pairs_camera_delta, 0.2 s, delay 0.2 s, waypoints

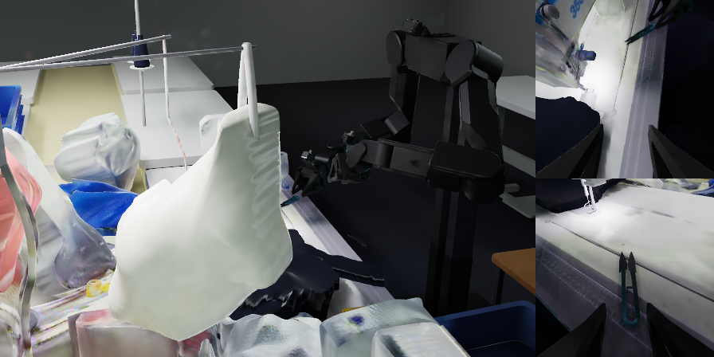R 107 47 2314, -58 63 -52, -77 -21 61, 40. L 202 2 1955, -47 45 76, 88 11 47, 44. Camera 859, 0 -94 -34

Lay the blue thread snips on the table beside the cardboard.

R: position x=-7 y=+14 z=+2 rotation rx=+1.5 ry=-1.7 rz=-1.1 grip=+1 | L: position x=+0 y=+0 z=+0 rotation rx=+0.3 ry=-0.4 rz=+0.0 grip=+1
